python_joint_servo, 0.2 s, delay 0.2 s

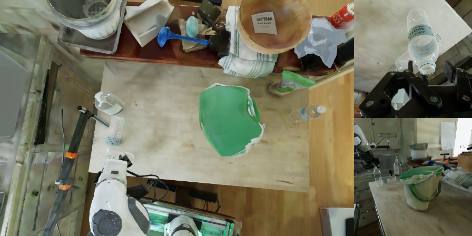R joints 46 -35 7 -161 3 152 4, 277 342 193, 29 31 -91, -72 70 1, 58. Camera 384 120 995, 14 3 -99, 23 -97 0
arm.servo_j([0.796, -0.612, 0.114, -2.814, 0.049, 2.652, 0.064])
arm.gripper.move(0.058)

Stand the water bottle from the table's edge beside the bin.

arm.servo_j([0.785, -0.588, 0.123, -2.805, 0.041, 2.668, 0.066])
arm.gripper.move(0.004)
